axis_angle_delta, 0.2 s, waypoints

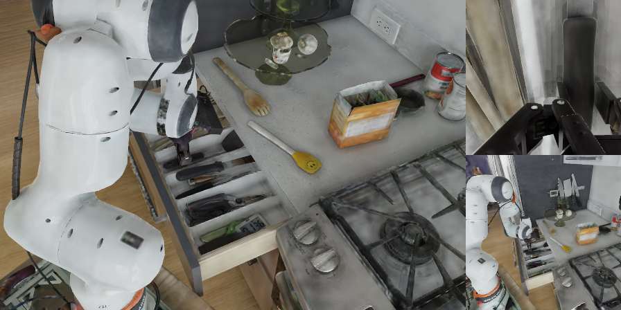R 405 239 -138, 0 6 -100, -52 -85 -5, 29. Camera -99 -367 762, 51 42 -75, 65 -76 1

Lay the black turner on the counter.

position: -0.9 0.1 7.1; rotation: -0.01 1.00 0.06 22.5; gripper: 0.0
